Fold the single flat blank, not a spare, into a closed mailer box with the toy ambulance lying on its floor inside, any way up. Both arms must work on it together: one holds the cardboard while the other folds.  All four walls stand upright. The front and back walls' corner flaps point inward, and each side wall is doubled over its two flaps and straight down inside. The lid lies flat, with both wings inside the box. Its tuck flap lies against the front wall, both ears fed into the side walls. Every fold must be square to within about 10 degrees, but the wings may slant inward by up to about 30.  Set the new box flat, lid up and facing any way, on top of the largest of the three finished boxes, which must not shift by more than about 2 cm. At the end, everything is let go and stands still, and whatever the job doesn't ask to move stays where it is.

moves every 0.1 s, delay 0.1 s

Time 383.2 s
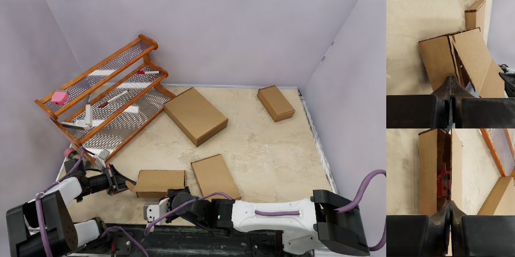C556 R480682310427551546502435576001 L447700323581539544543410502000

L491489490504500497500
R501502499 L491487489505500496500
R501502499 L494492492504500498500
R501502499 L496496495503500500500
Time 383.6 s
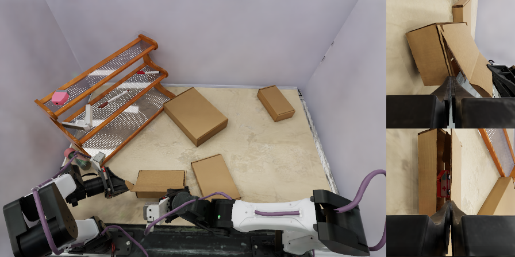C556 R479681310427550546502435576001 L446695320584530544533405502000

R501502500 L499502497503501504500
R501502500 L498505499503500506500
R501502500 L497508500503500508500
R501502500 L496509500502500508500
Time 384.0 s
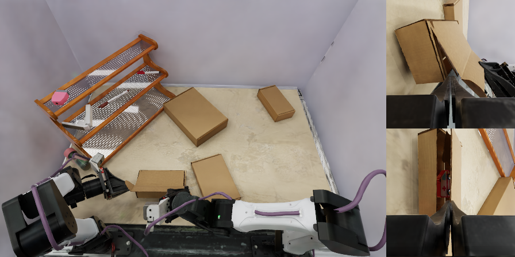C556 R479681310427550546502435576001 L447693319586526545528404501000

R501502500 L495510501501500508500
R501502500 L495510501501500508500
R501502500 L495510501501500508500
R501502500 L495510501501500507500
